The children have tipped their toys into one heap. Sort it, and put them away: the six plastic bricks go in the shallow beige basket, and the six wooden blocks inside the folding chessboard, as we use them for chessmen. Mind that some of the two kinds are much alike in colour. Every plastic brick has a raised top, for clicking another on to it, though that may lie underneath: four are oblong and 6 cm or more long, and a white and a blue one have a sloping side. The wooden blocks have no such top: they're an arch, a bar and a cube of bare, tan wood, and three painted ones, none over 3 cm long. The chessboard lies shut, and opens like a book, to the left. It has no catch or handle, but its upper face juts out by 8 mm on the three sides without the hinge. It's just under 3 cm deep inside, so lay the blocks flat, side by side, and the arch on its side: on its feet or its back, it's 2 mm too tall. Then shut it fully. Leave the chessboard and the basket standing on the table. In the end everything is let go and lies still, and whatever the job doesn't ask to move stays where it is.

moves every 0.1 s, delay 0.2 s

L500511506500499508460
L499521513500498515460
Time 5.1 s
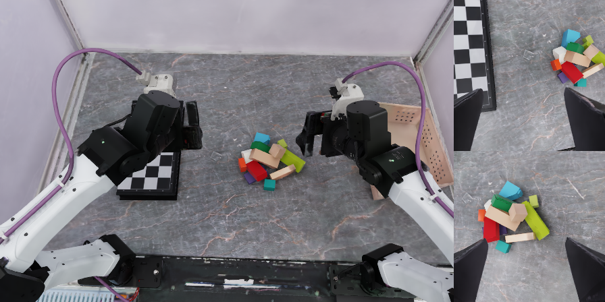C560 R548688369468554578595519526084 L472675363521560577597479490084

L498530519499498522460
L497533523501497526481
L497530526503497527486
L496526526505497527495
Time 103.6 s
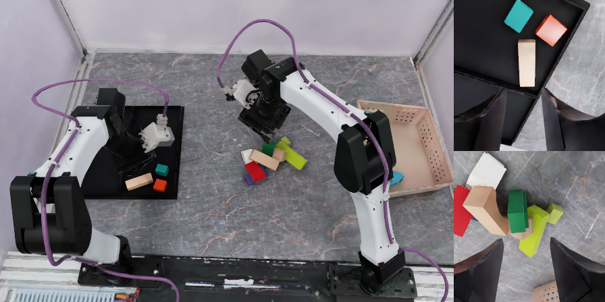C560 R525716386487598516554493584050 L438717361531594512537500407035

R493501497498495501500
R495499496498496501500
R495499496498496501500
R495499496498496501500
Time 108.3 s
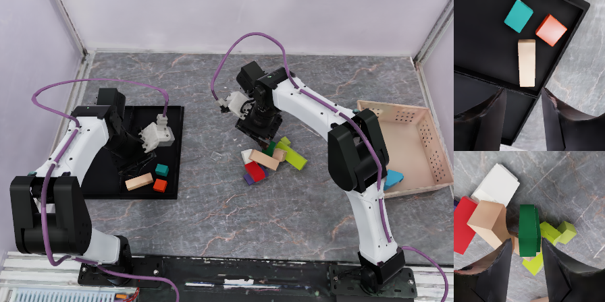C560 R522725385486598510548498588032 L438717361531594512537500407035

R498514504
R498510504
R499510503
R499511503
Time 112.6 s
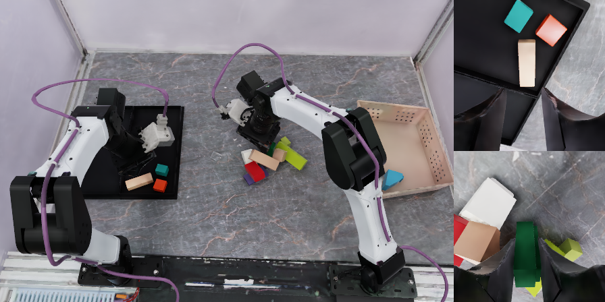C560 R522733385485598511548497588023 L438717361531594512537500407037

R502453498
R504455494
R515459489 L514497504499497499500
R524464486497500498490 L528494507498495498500
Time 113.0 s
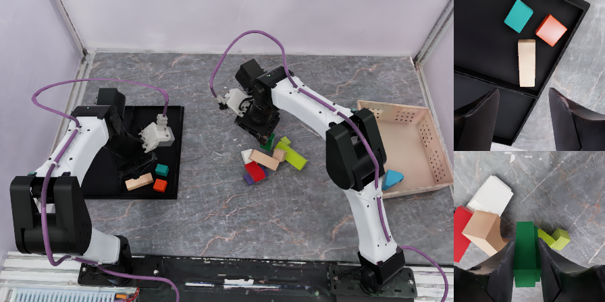C560 R520723388484598513548496588023 L438717361531594512537500407051

R532464485497500498490 L541491511498492498500
R526467489 L531492512499491499500
R531471489 L530491514500488499500
R536478487 L530492515500486499500
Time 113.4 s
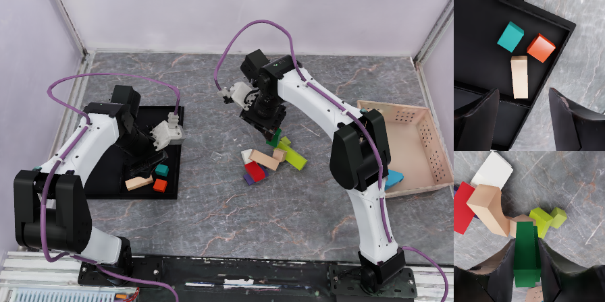C560 R526714386486598510549498587023 L449715362533594509537496407051

R544484484 L537491517500486499500
R537489487 L530492516501489500500
R536491490 L530492516501487500500
R535494490501497501490 L531492517501486500500
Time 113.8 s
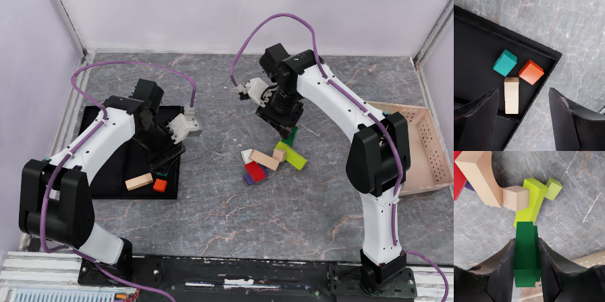C560 R536710383486599510550498587023 L458714363533594509543494410051

R541496486500497501490 L539491519501485499500
R531495489501497501490 L531492517501488499500
R533494492503498501490 L531493518501487499500
R533495491503497501490 L532493518501486499500
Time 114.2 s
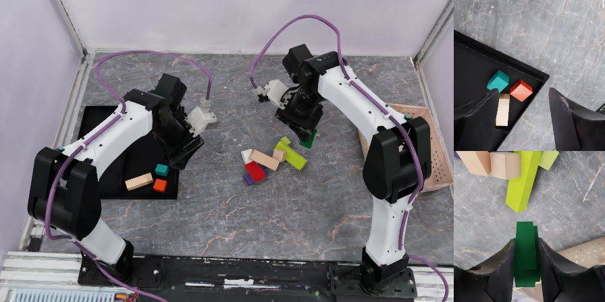C560 R547709380486599509550499587023 L469712366533594510550492414051

R540499487501497501490 L540492520501486499500
R532498490 L533493516502489499500
R534498491 L533493517502488499500
R533500490501497501490 L533493517502487499500
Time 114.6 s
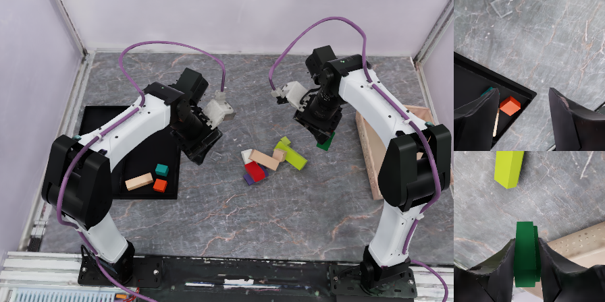C560 R558708378486599510550499587023 L480711368533594511557489418051

R539502486500496500490 L541493520501486499500
R531501488501497500490 L533495515501489500500
R532501489501497500490 L532496514501488500500
R532502487501496501490 L531496514500487500500
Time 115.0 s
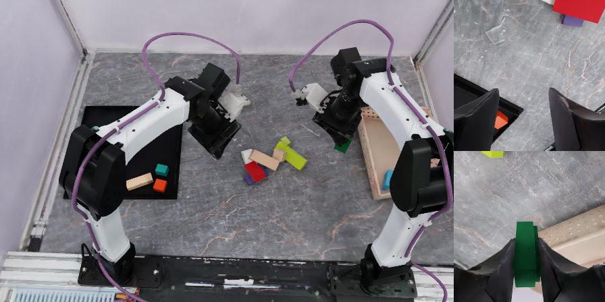C560 R569708376486598510551499586023 L491710372533593513563488423051

R539504486500496501490 L538495517500486500500
R532503488 L531497513500489500500
R532504488501497500490 L530499511500489500500
R530506487500496500490 L529500510499488501500
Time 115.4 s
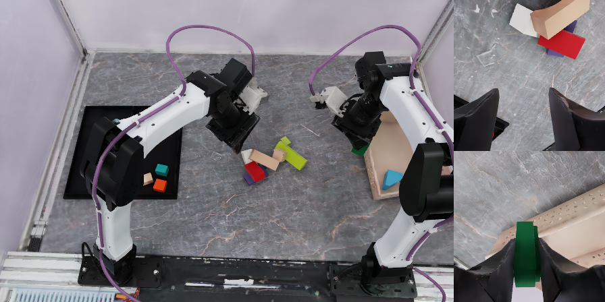C560 R583708374486598511552498586023 L505709375534593515569486429051

R536508484500496501490 L538499514500487500500
R530505487 L530500512500489500500
R531506487500497501490 L529505509499489500500
R529508488501496501490 L528507510499488501500
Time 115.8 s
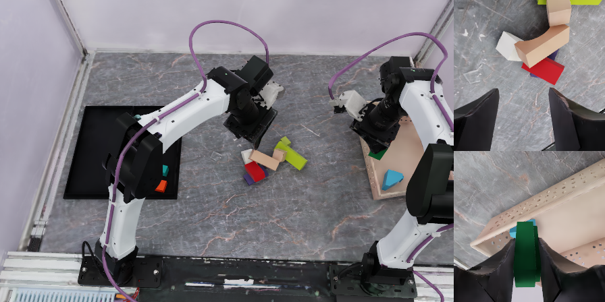C560 R592710372486598510551498586023 L514710377534593516574485434051

R535510486500496501490 L537508514499487500500
R527509487500497501490 L529507511500489500500
R528510488500496500490 L523516506499490501500
R527514489500495501490 L516524504499489501500
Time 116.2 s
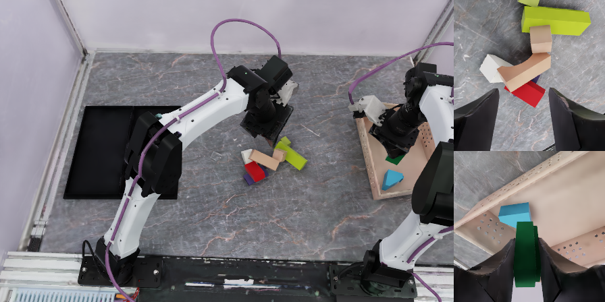C560 R605711369486598511552498585023 L527713380534592517579482441051

R533519487499496501490 L520530508500488500500
R526517488499497501490 L517524509502491500500
R523526489498497501490 L514513510503493499500
R518532490497496502490 L509500511505495498500
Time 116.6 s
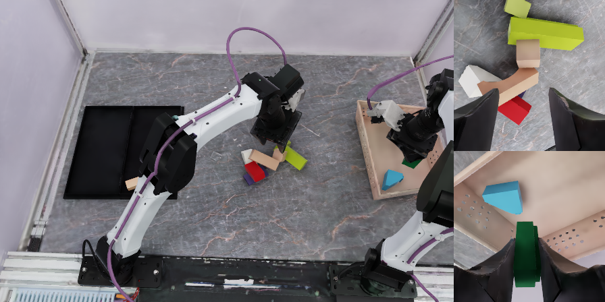C560 R614713367487598513551495586023 L530720378531594515583481447051

R519536490497496502490 L506493513506496497500
R519534490497497502490 L505492513506497497500
R510531492498497502490 L505493512506497498500
R501528495498497502490 L503493510505498498500
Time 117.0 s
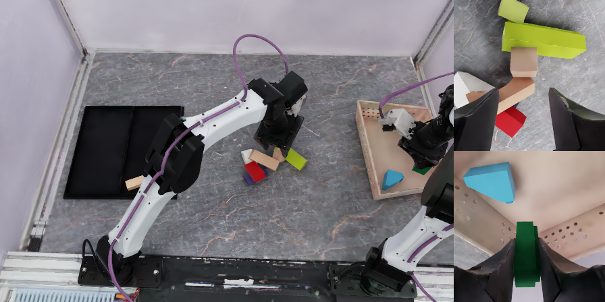C560 R621719365487598513551496586023 L532723378530594514584481450051

R496526495498497502490 L502494508504498499500
R495525494498498502490 L502494505
R495522494498499502490 L501495503
R494521494498499502490 L500496501
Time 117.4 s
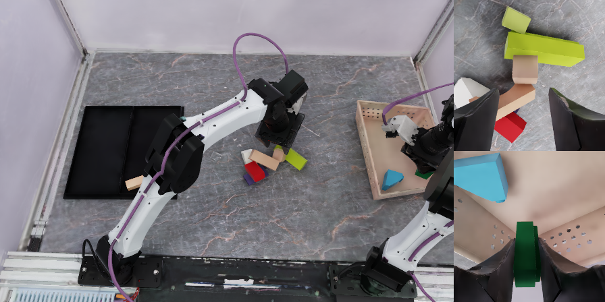C560 R624724365487598513549495587023 L533723380531593519585482451051

R495521494497499502490
R494521492497499503490
R494520492497499503490
R494516491497499503490
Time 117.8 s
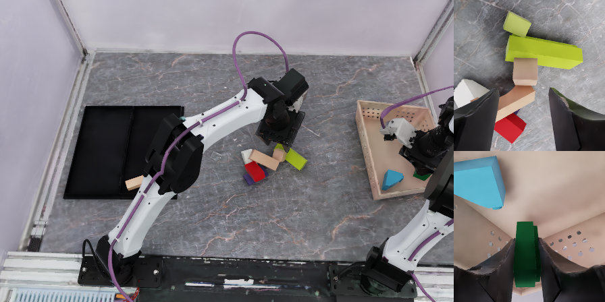C560 R625727365487598514549494587023 L533722381531593520585482451051

R494513491497499503490
R493512491497500503490
R493512490496500503490
R493512490496500503490
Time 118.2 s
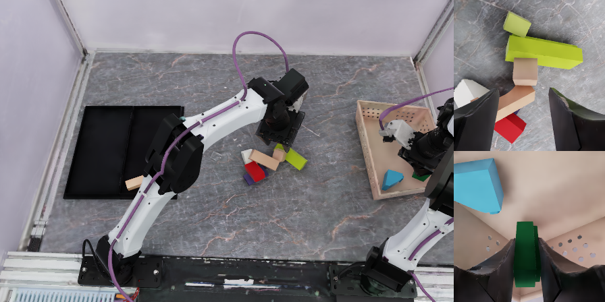C560 R625729366487598514548494587023 L533722381531593520585482451051

R493512489496500503490
R493510491496500503490
R495506494498500502490
R498502498
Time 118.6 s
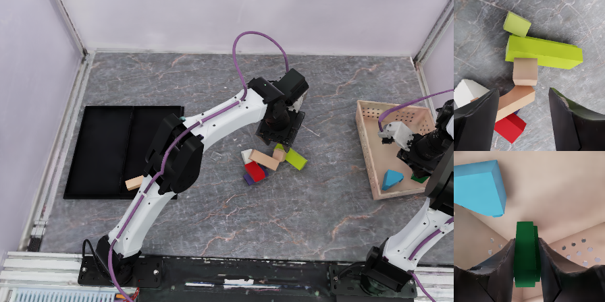C560 R624731364486598512548496587023 L533722381531593520585482451051

hold
hold
R500498501
hold
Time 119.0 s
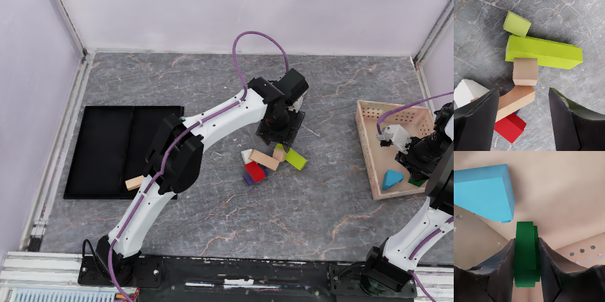C560 R623732363485598511548498587023 L533722381531593520585482451051

hold
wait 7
R500499501500500500514 L502513499
R500499501500500500513 L505526498499501500500
R500484500500500500512 L507534498
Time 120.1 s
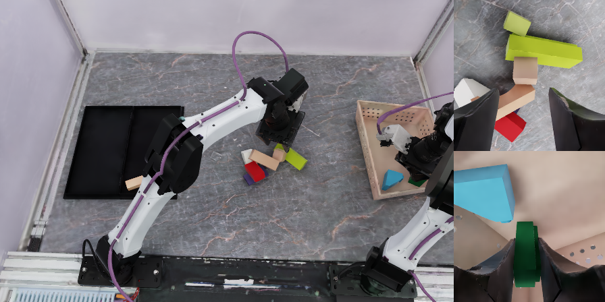C560 R623732363485598511548498587023 L533722381531593520585482451051

R501472500 L510533500
R501468500 L512527502502501497500
R501463502 L512521502502501498500
R500465500 L511515502
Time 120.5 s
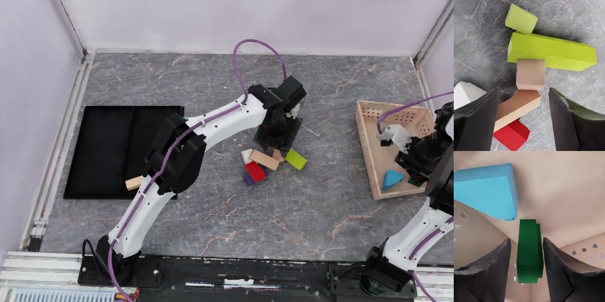C560 R623730363484598510548499587035 L532728380529594519586483451051

R499470498 L510511503
R499473498 L508511502
R499476499 L507511502
R499479499 L507511501
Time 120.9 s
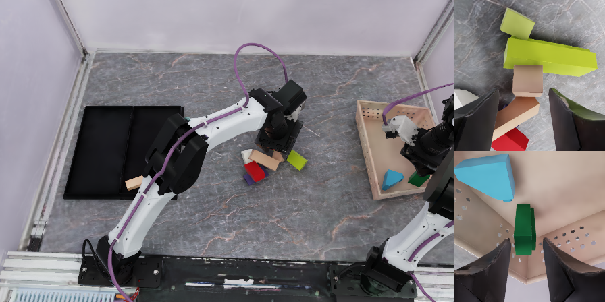C560 R623722364485598511548498587035 L533730380531593520585482450051

R500480499 L506511501
R500481499 L504511500
R500481500 L502508501
R500481501 L501502501
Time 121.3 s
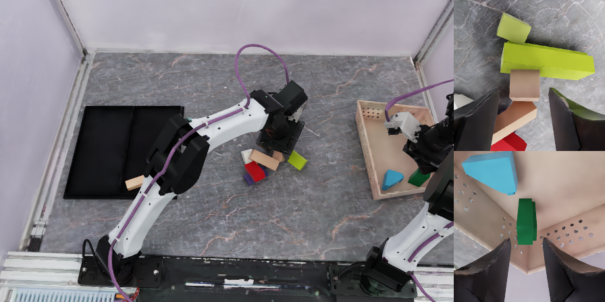C560 R623719363484598510548499587035 L534731380531593520585482450051

R501483501 L501497502
R500486501 L501496502
R500489501 L501496502
R501490502 L501496502
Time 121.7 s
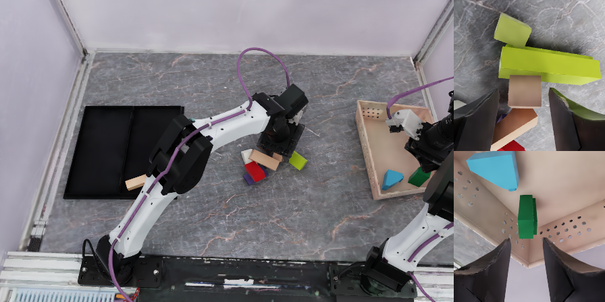C560 R623716363484598510548499587035 L535734380531593519585482450051

R501490502 L501496502
R501490502 L500497501
R501491502
R500494501
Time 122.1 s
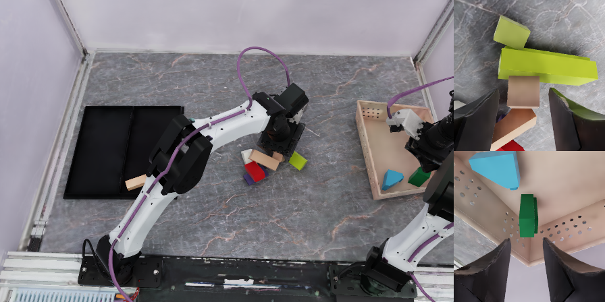C560 R623715363484598510548499587035 L535733380531593520585482450051

R500497500
hold
hold
hold
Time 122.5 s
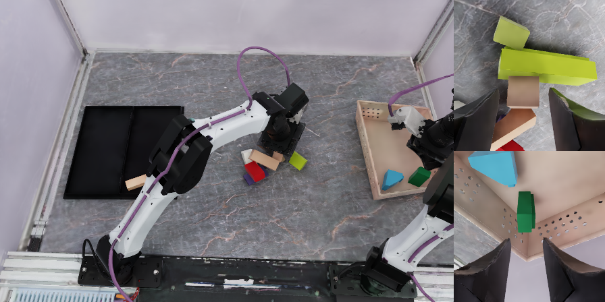C560 R623713363485598511548498587035 L535733380531593520585482450051

hold
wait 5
L499500499500500500460
L499500499500500500460
L499500499500500500460
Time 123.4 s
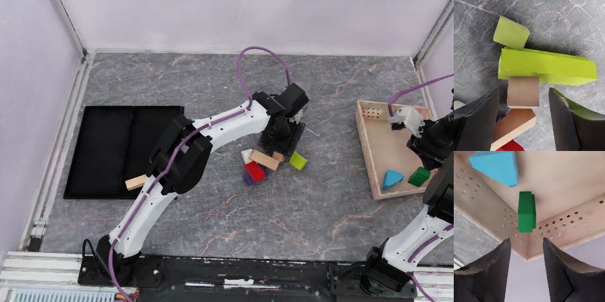C560 R623713363485598511548498587035 L535733380531593520585482450046

L499500499500500500472
L499500499500500500472
L499500499500500500472
hold
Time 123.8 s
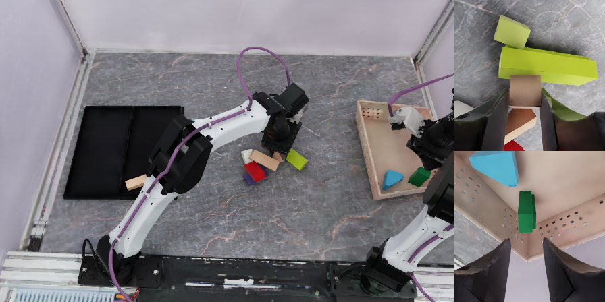C560 R623713363485598511548498587035 L535733380531593520585482450029

hold
hold
L501497501
L501497501
L501497501
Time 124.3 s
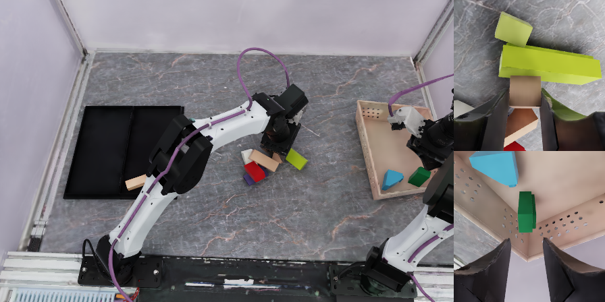C560 R623713363485598511548498587035 L534734379531593519585482450029

L501497502
L501497501
L501497501
L502497501
L501497501
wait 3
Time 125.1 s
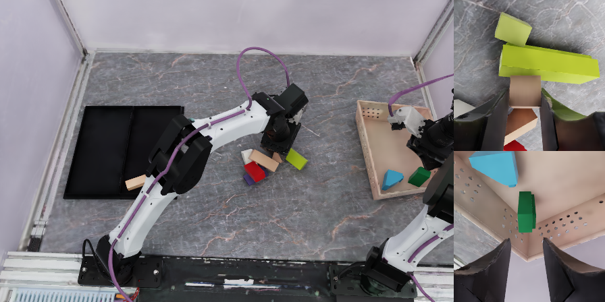C560 R623713363485598511548498587035 L535733380531593519585482450029

hold
L500488501
L499475501501499500490
L487461506505496499490
L476450511510493499490
L463454515513491499490
L455467520513490501490
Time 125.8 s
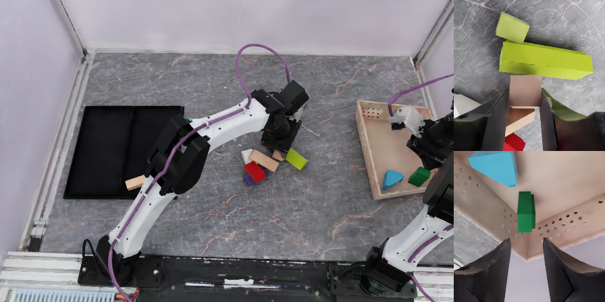C560 R623713363485598511548498587035 L534728380532592521585482450029

L452485526513489501490
L452498529512489502490
L453503528512490502490
L455499528514491502490
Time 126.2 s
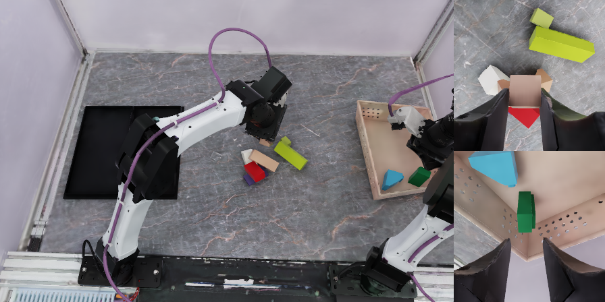C560 R623713363485598511548498587035 L522715383532588535589485456029

L457496531516492501490
L457495532517492500490
L456496532516492501490
L469499526513495501490
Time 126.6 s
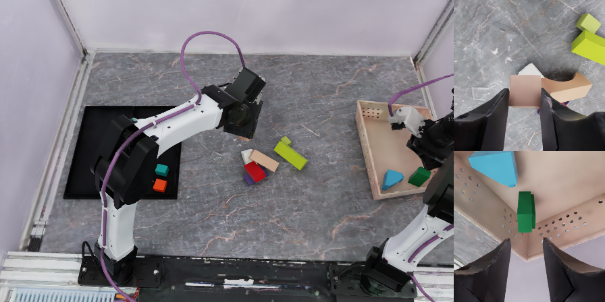C560 R623713363485598511548498587035 L508715388527584547593490464029

L470500526512495501490
L468501526513495501490
L459503527514493502490
L466502524511494502490
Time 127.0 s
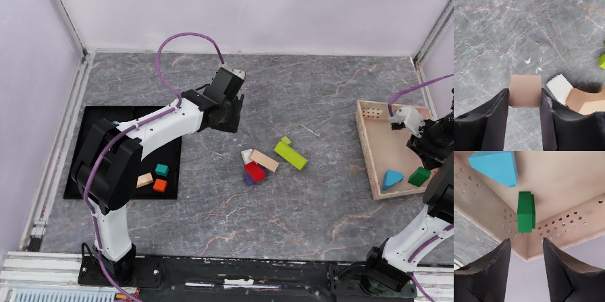C560 R623713363485598511548498587035 L497714394525578558595492470029

L467500526513494502490
L467500526514495501490
L459504526514494502490
L466503523511494502490
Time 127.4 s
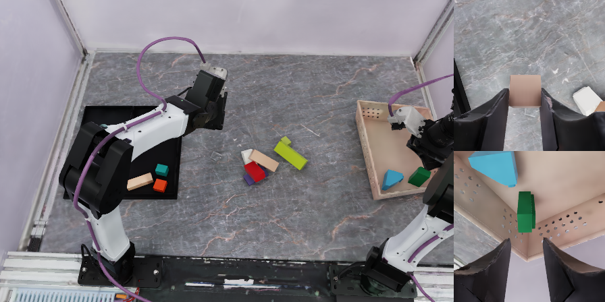C560 R623713363485598511548498587035 L488715399521573565597494476029

L467501526513494502490
L467501526514494501490
L459505526515493501490
L466503522512494502490
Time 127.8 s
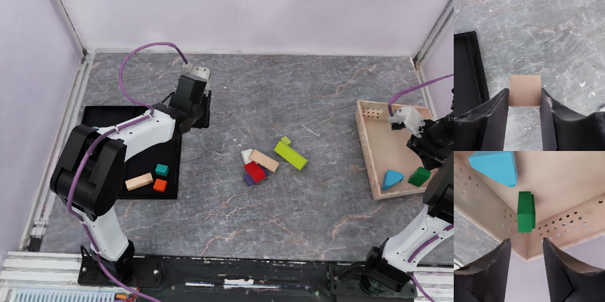C560 R623713363485598511548498587035 L478716403516566573598496481029

L467502524513495502490
L469502525514495502490
L461507526515494501490
L467508522511495502490
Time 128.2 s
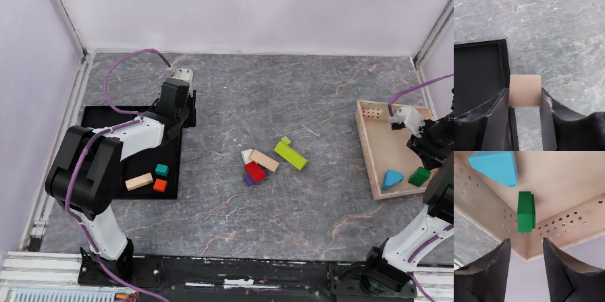C560 R623713363485598511548498587035 L467718408511559580599497488029

L469514522512495502490
L474520521511496502490
L472527518510496502490
L471527516508495502490
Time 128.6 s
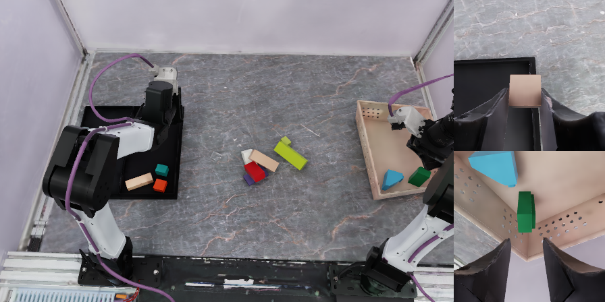C560 R623713363485598511548498587035 L457718413506549587600497495029

L480522515508497502490
L490518513508499501490
L494519510506499501490
L495520506504499502490
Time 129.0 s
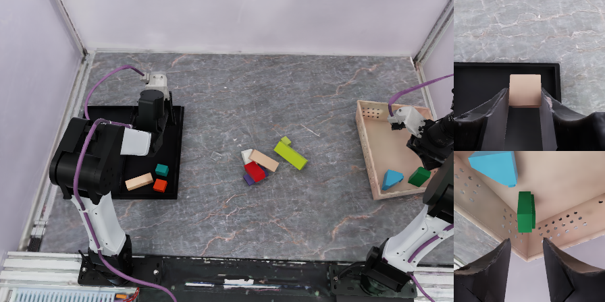C560 R623713363485598511548498587035 L450725416501543590600498500029

L494520505502499502490
L494519504
L493520504501499502490
L492522503
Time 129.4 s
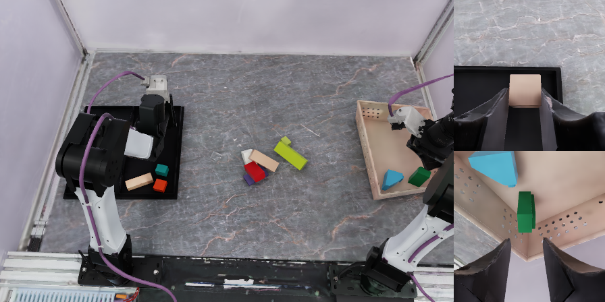C560 R623713363485598511548498587035 L450728417501540592600497500029

L492522502
L493519501
L493516501
L494514501
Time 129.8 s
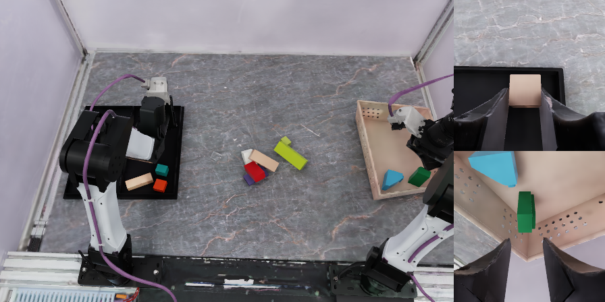C560 R623713363485598511548498587035 L450730418501538592600497501029

L494515500
L494516499
L494515499
L496509499
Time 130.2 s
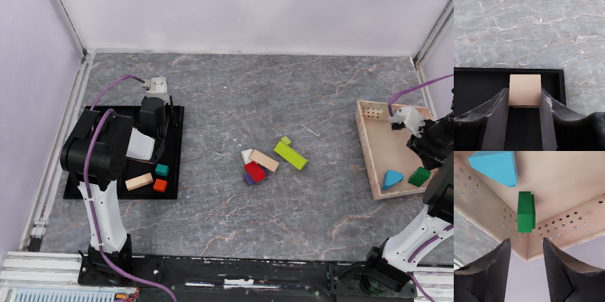C560 R623713363485598511548498587035 L450731418501538593600497501029

L498501501
hold
hold
hold
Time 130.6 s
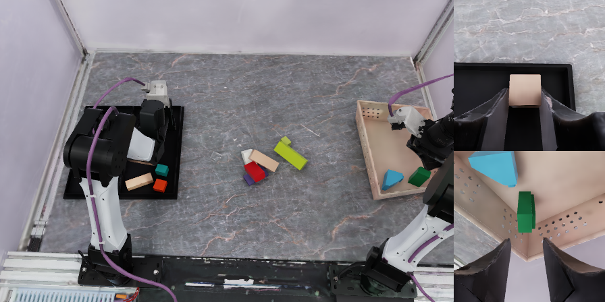C560 R623713363485598511548498587035 L448734418500539592600499501029

L500501500500500500514
L500501500500500500513
L500501500500500500512
hold
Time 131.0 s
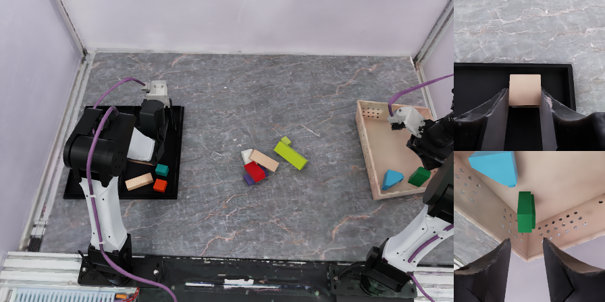C560 R623713363485598511548498587035 L448734418500539592600499501034

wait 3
L499487493
L499475486
L508461477498500502500
L518447472496502503500
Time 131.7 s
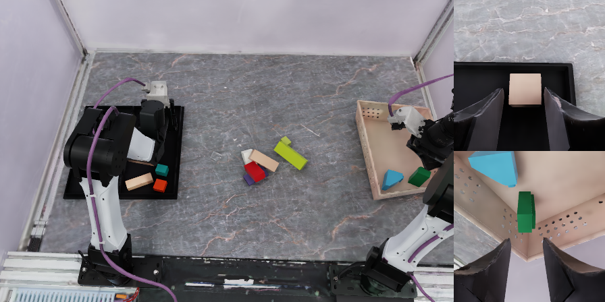C560 R623713363485598511548498587035 L448734417500539592600499501041

L531454473494503505500
L542474470489505507500
L544494469485504508500
L542501471483503509500
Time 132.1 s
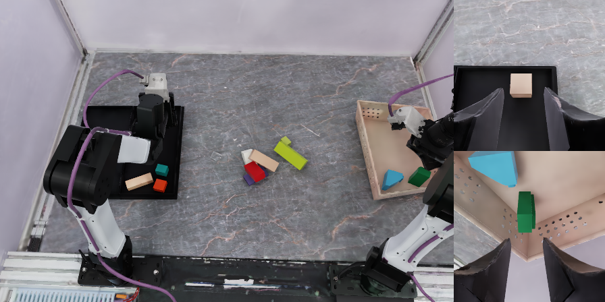C560 R623713363485598511548498587035 L454717411501538593600502498041

L539494473486502508500
L539486476488501507500
L539484476490500506500
L540485475489500506500
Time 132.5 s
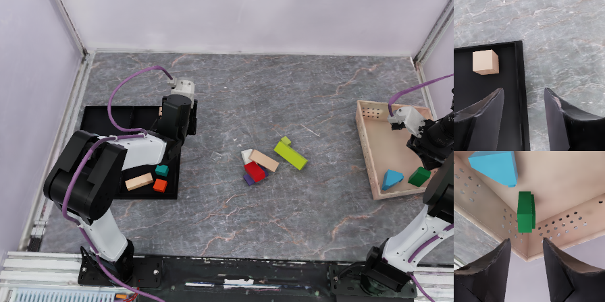C560 R623713363485598511548498587035 L466719404502550587599510491041

L539487473489500507500
L538490472488500508500
L537495472488500508500
L536501471486500509500
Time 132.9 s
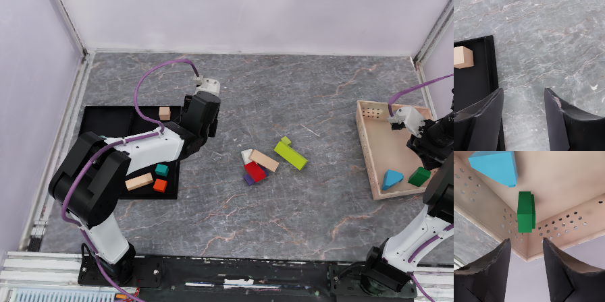C560 R623713363485598511548498587035 L482713398504556583598515485041

L535504469486500510500
L535502469486500511500
L534500469487500511500
L533499469487501511500
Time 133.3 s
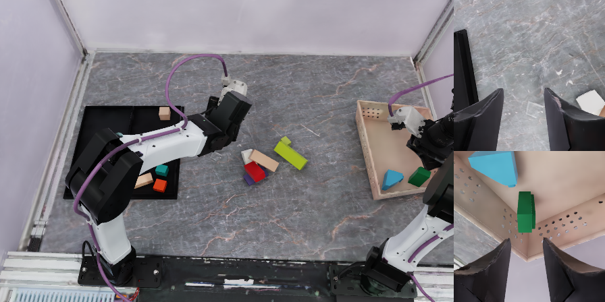C560 R623713363485598511548498587035 L494713393503563577596519480041

L532500469488500511500
L530500469488500511500
L531501468488501512500
L528502468488501512500
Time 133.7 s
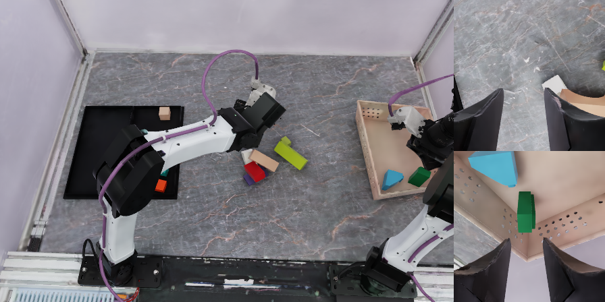C560 R623713363485598511548498587035 L509712387502570571594524474041

L523502470489500512500
L514501473490500511500
L507504476491499510500
L503506478492499509500
